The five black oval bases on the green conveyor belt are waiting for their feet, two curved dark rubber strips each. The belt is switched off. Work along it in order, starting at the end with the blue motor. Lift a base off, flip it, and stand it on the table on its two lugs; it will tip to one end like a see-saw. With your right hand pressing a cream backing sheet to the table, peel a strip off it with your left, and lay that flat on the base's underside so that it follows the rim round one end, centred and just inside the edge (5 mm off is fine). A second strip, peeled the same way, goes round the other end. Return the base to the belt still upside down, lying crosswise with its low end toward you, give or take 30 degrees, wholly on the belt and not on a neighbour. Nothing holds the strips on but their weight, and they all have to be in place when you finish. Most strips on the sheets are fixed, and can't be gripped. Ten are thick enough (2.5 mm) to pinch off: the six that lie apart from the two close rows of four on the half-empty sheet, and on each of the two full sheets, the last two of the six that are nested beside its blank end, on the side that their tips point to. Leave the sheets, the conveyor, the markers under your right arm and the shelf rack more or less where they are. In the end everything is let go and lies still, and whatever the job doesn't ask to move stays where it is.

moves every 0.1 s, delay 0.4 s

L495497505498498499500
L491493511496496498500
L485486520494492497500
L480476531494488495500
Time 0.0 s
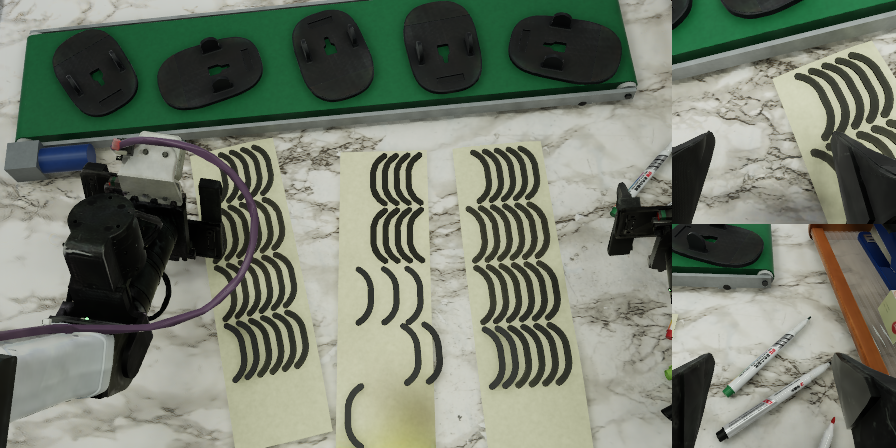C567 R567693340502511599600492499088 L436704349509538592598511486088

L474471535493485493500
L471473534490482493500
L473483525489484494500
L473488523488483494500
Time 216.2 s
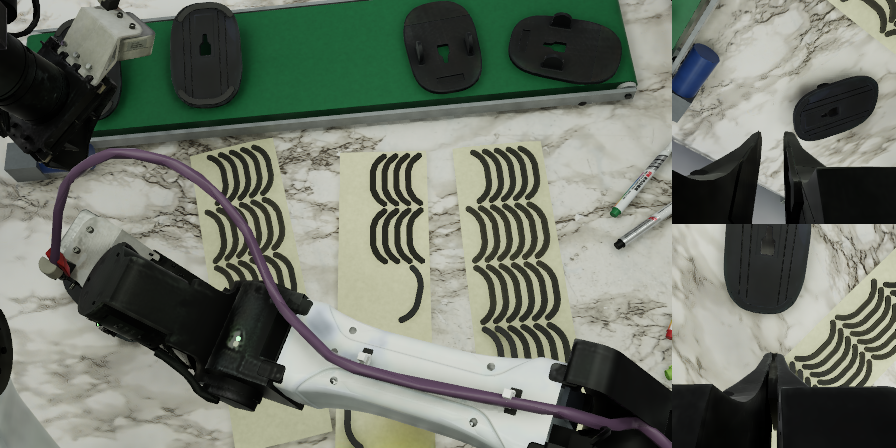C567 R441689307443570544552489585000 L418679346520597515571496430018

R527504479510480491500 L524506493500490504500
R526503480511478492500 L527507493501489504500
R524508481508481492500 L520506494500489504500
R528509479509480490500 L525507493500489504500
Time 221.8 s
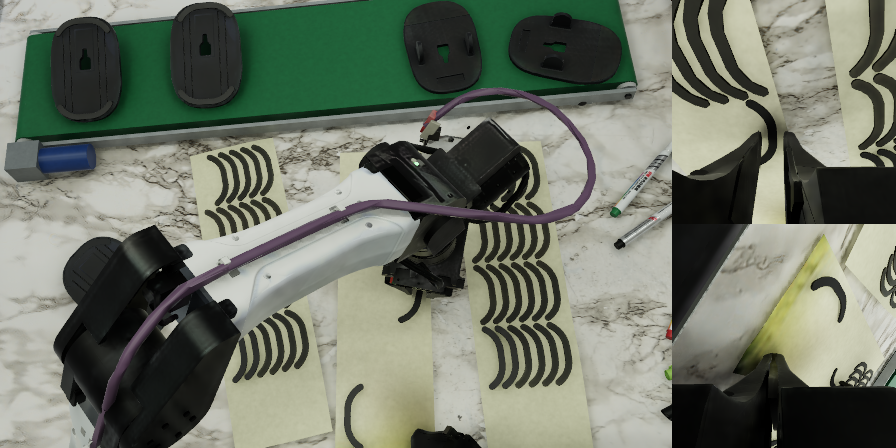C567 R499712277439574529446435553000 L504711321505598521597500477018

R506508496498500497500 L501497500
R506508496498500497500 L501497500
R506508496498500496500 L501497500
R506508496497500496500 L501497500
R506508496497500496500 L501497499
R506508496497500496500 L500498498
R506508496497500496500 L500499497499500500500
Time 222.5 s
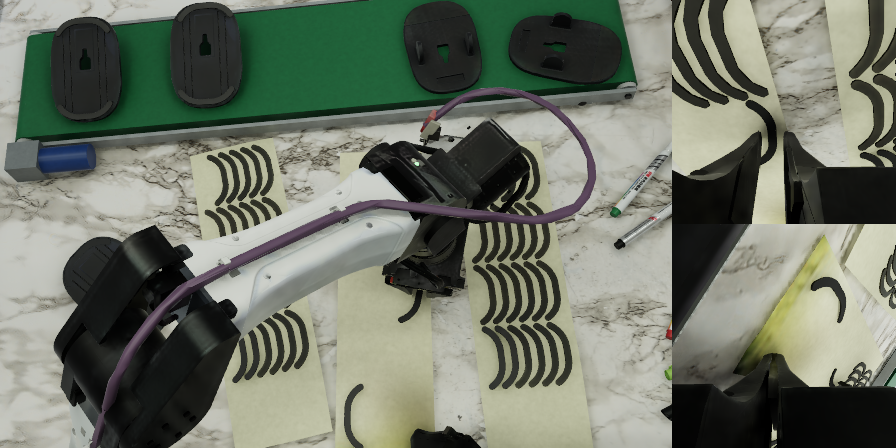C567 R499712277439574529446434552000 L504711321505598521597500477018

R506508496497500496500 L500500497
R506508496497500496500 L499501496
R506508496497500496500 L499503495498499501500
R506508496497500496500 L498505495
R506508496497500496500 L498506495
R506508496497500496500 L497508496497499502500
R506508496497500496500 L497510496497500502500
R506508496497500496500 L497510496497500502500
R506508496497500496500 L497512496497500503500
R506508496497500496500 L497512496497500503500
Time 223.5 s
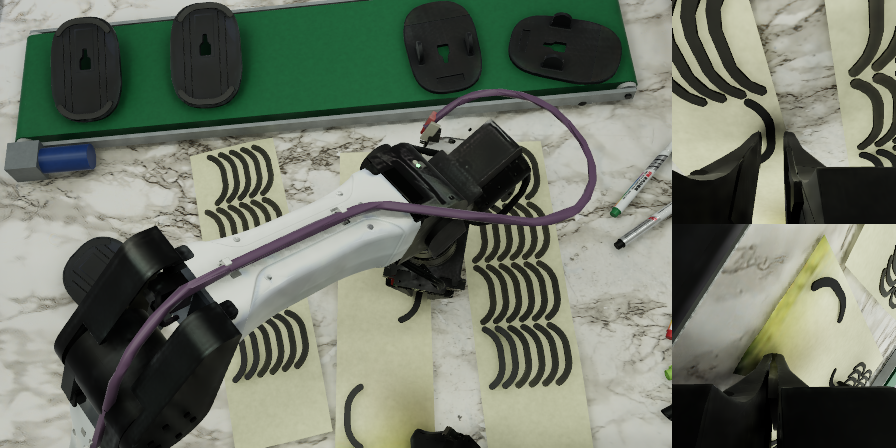C567 R499712277439574529445434552000 L504711320505598521598500478018

R506508496497500496500 L497512496497500503500
R506508496497500496500 L497511496497500503500
R506508496497500496500 L497511496497500503500
R506508496497500496500 L497511496497500502500
R506508496497500496500 L498507497
R506508496497500496500 L498506497
R506508496497500496500 L498506497
R506508496497500496500 L498506497
R506508496497500496500 L498506497
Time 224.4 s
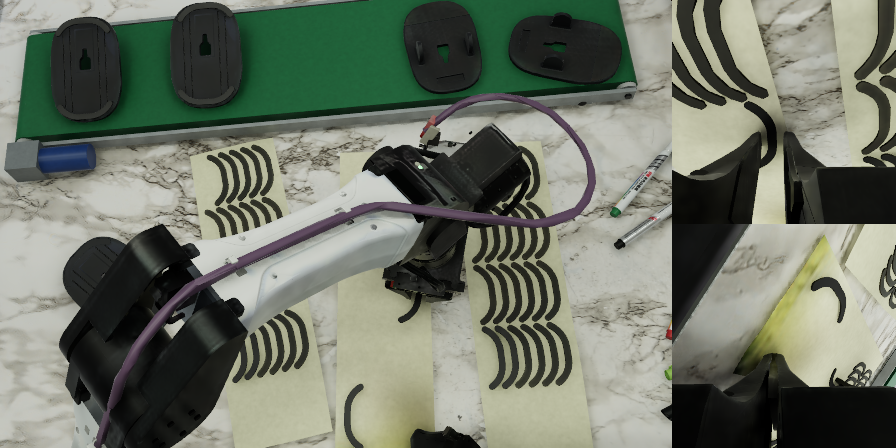C567 R499712277439574529445434552000 L504713320504598520598501478018

R506508496497500496500 L498506498
R506508496497500496500 L498506498
R506508496497500496500 L498506498
R506508496497500496500 L498506498
R506508496497500496500 L498506498
R506508496497500496500 L498506498
R506508496497500496500 L498505498498500502482
R506508496497500496500 L498505498498500502482
R506508496497500496500 L496505497498500502488
R506508496497500496500 L493505498499500503500
R506508496497500496500 L493504498502500505500
R506508496497500496500 L493502498506500507500
R506508496497500496500 L493500498509500509496
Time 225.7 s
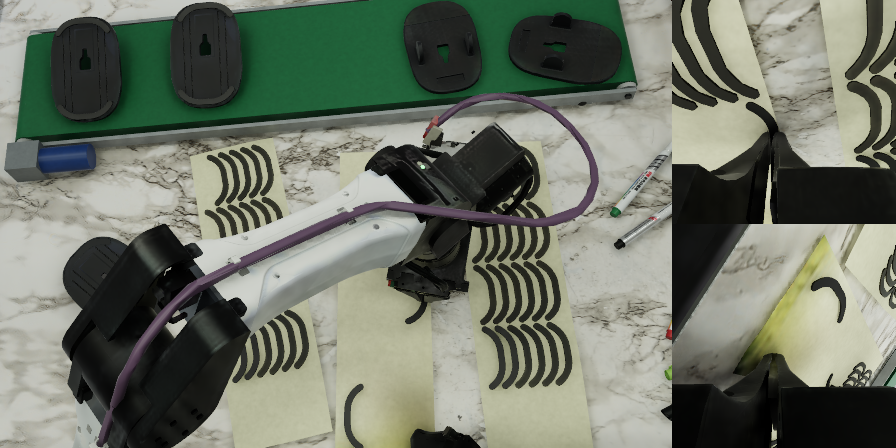C567 R499712277439574529445434552000 L505713320505598519598499478004

R506508496497500496500 L493498498512501510496
R506508496497500496500 L493497498513500510496
R506508496497500496500 L493496499513500510496
R506508496497500496500 L493493499509499507496
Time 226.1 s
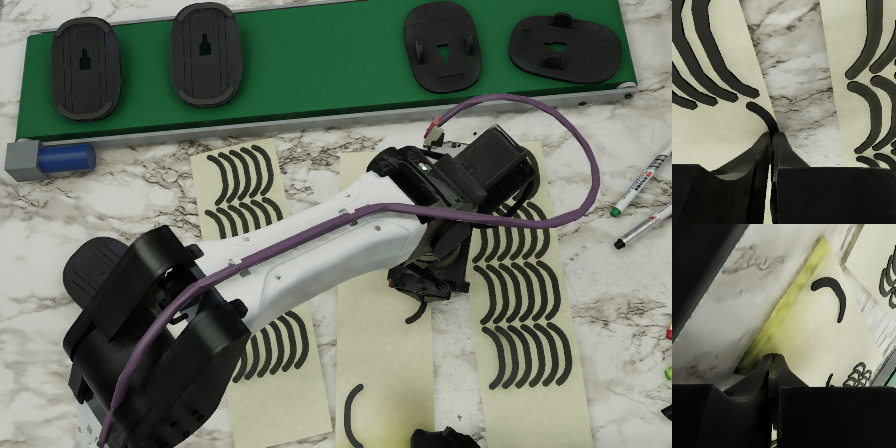C567 R499712277439574529445434552000 L505713320504598521598501478004

R506508496497500496500 L492490499505499505496
R506508496497500496500 L492486499503499503496
R506508496497500496500 L493482499502499502496
R506508496497500496500 L494480500
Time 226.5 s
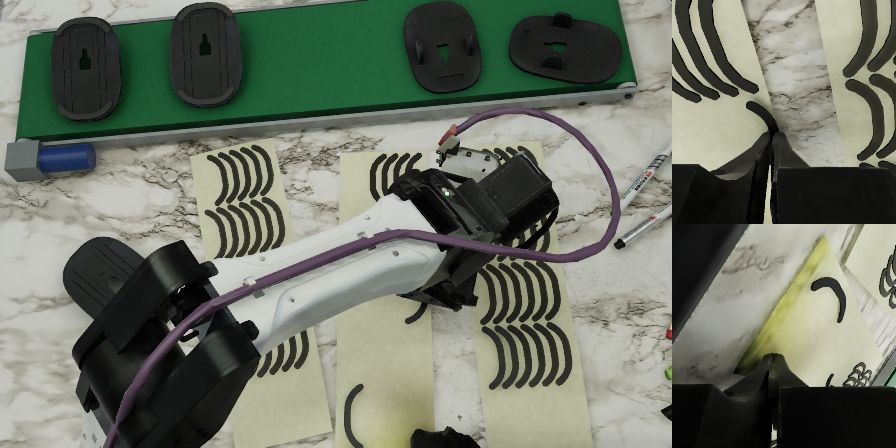C567 R499712277439574529445434552000 L505712320496595532597512477004

R506508496497500496500 L494477500
R506508496497500496500 L496477502
R506508496497500496500 L501476505504500498496
R506508496497500496500 L504476507505500497496
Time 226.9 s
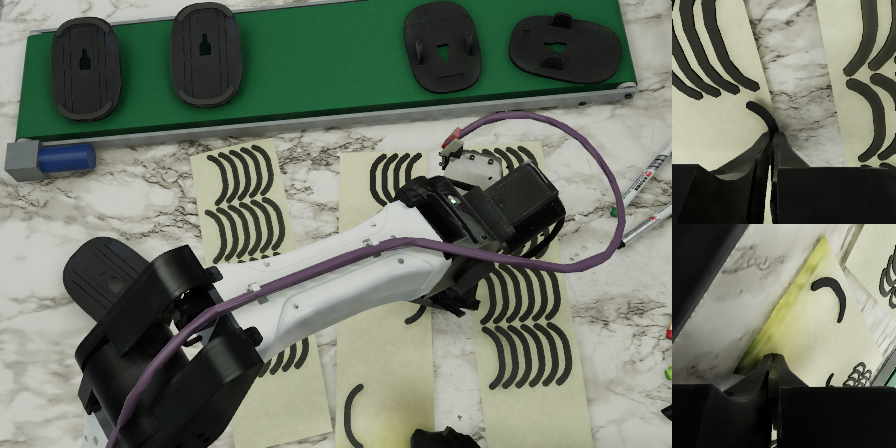C567 R499712277439574529445434552000 L505712319494594534596514477004

R506508496497500496500 L505476508506500497496
R506508496497500496500 L506476509506500496496
R506508496497500496500 L507476509506500496496
R506508496497500496500 L507478509506500496496
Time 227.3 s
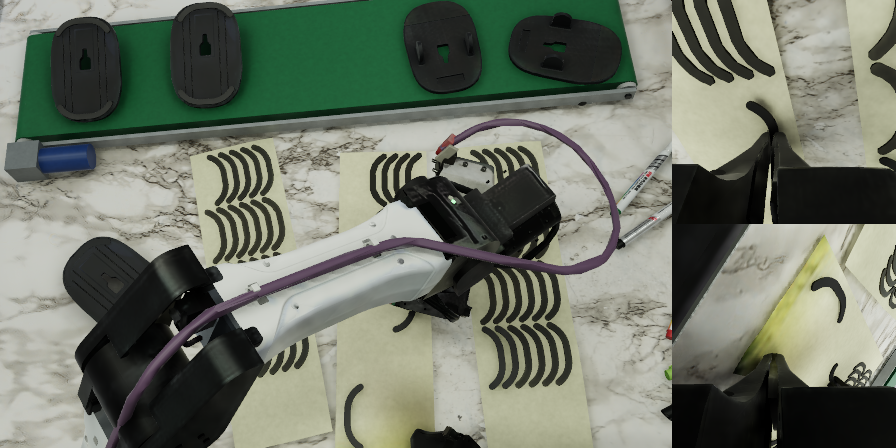C567 R499712277439574529445434552000 L502712317490595531596518477004

R506508496497500496500 L504481507505500497496
R506508496497500496500 L502485504504500497496
R507508496497500496500 L501489503503500498496
R506508496497500496500 L500494501
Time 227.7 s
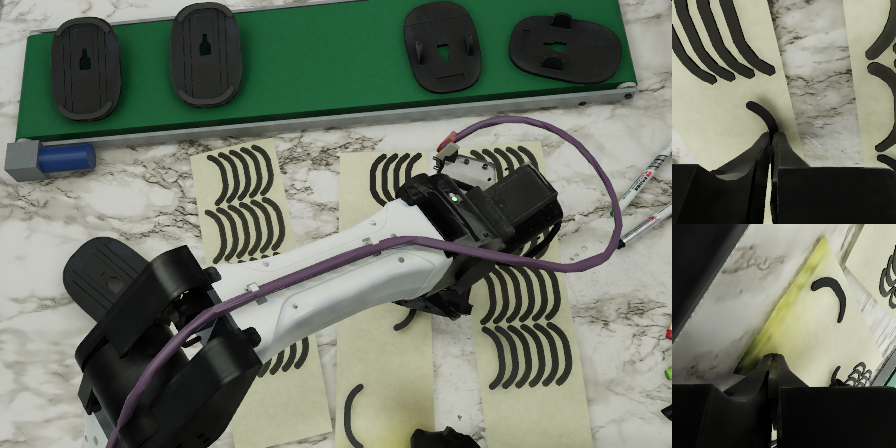C567 R499712277439574529445434552000 L503711318490594532596517477004

R506508496497500496500 L500500500
R506508496497500496500 L500504499
R506508496497500496500 L500504499
R506508496497500496500 L499504499
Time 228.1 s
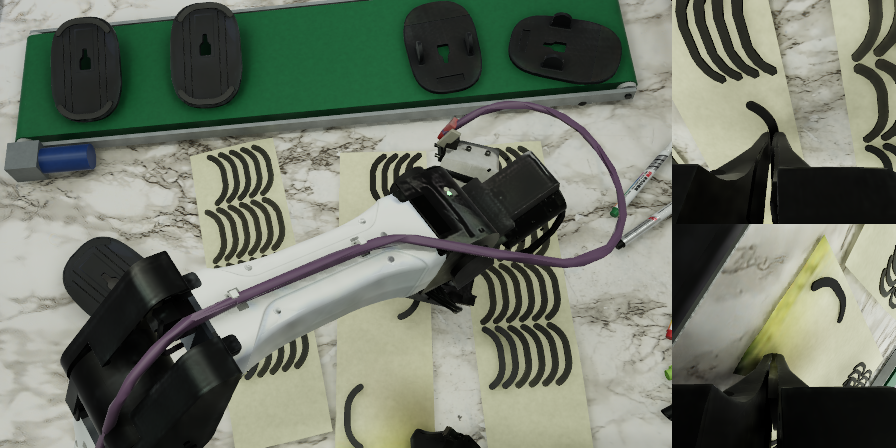C567 R499712277439574529445434552000 L503706319493593536596516478004

R506508496497500496500 L499504499
R506508496497500496500 L499504500
R506508496497500496500 L499504500
R506508496497500496500 L499504499
R506508496497500496500 L500504499
R506508496497500496500 L499504499
R506508496497500496500 L500494499499501501496
R506508496497500496500 L500484500499502502496
R506508496497500496500 L489473499498505503496
R506508496497500496500 L479464499498508504496
R506508496497500496500 L463470495498510505496
R506508496497500496500 L453473493498510505496
R506508496497500496500 L445480492498510505496
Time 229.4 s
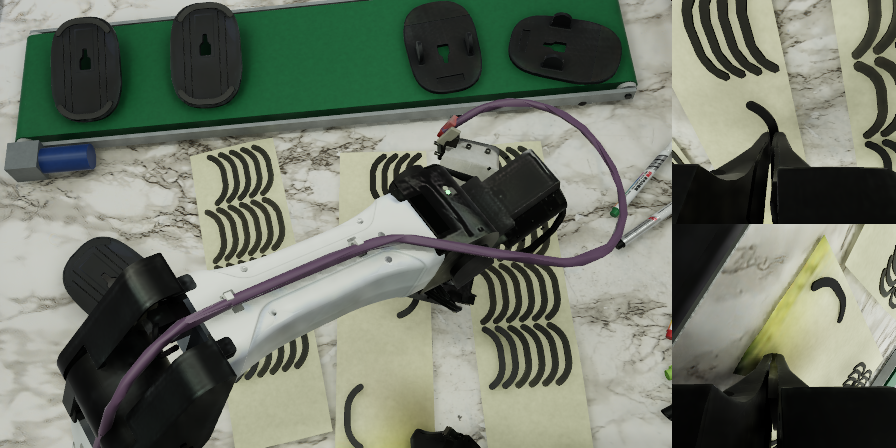C567 R499712277439574529445434552000 L503704319493593536596516478004

R506508496497500496500 L459488496498508504496
R506508496497500496500 L462495496498508504496
R506508496497500496500 L464498496498509503496
R506508496497500496500 L455500494498510504496
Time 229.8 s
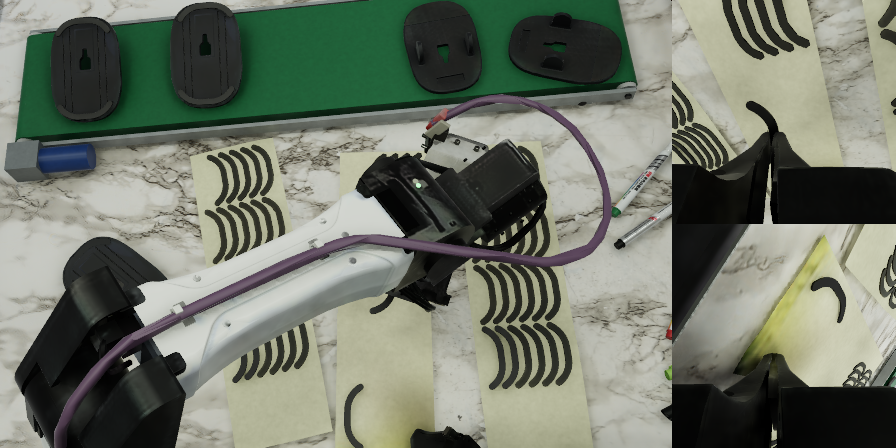C567 R499712277439574529445434552000 L495697318492593536593520469004

R506508496497500496500 L464496497499508501496
R506508496497500496500 L467495499500508500496
R506508496497500496500 L467497499500509500496
R506508496497500496500 L460501496499510501496
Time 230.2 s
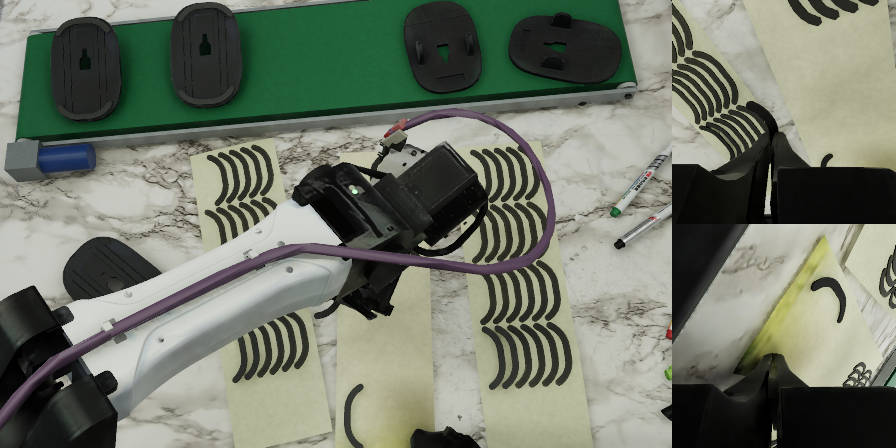C567 R499712277439574529445434552000 L482696315489593534589525462004

R506508496497500496500 L467500497499508501496
R506508496497500496500 L468499498499509500496
R506508496497500496500 L468500499499510500496
R506508496497500496500 L459503496498510501496
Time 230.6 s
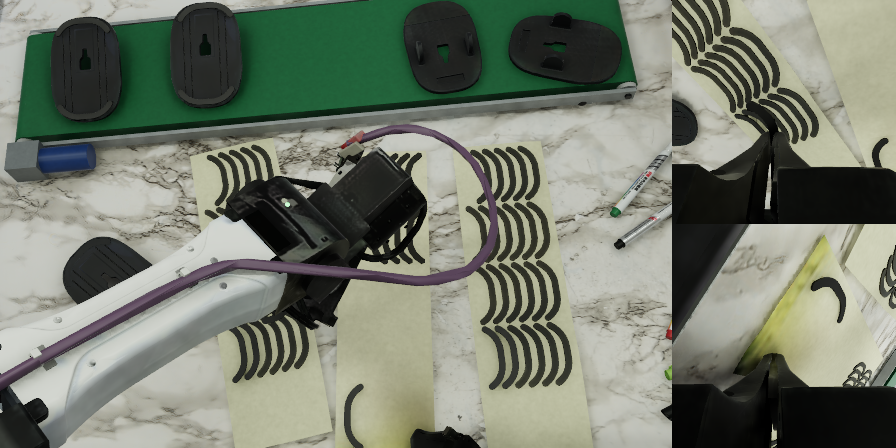C567 R499712277439574529445434552000 L469696314488593534586527456004

R506508496497500496500 L467502497499508501496
R506508496497500496500 L469503498499509500496
R506508496497500496500 L469507499499510500496
R506508496497500496500 L464510498498510501496
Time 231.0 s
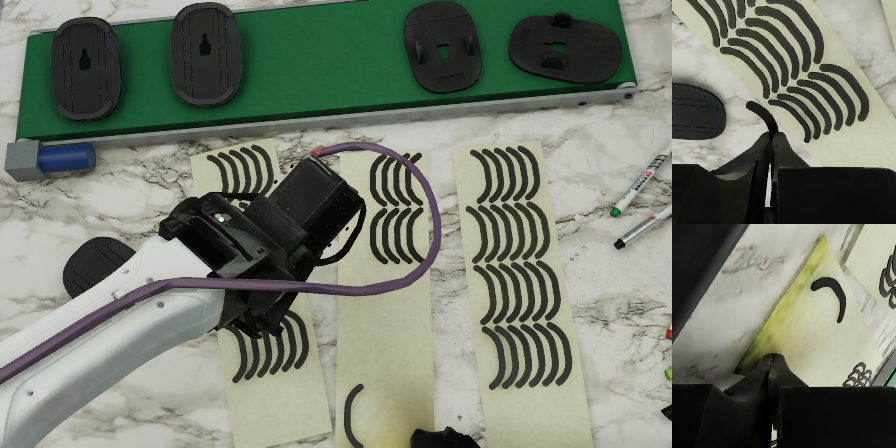C567 R499712277439574529445434552000 L457696312487593534582529451004

R506508496497500496500 L472507499499509500496
R506508496497500496500 L482510502500509499496
R506508496497500496500 L489513505500508498496
R506508496497500496500 L489517505499506498496
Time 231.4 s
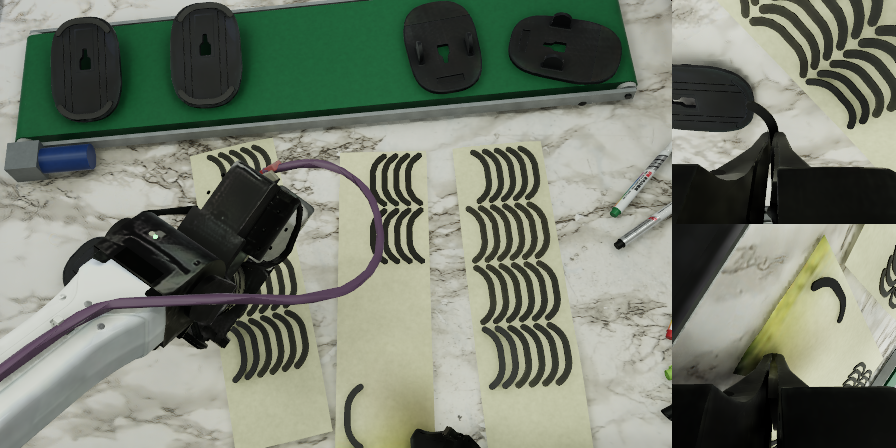C567 R499712277439574529445434552000 L445697311486593534578531446004

R506508496497500496500 L491515506500505498496
R506508496497500496500 L495511506501504497496
R506508496497500496500 L499510506501503497496
R506508496497500496500 L501509506501502497496
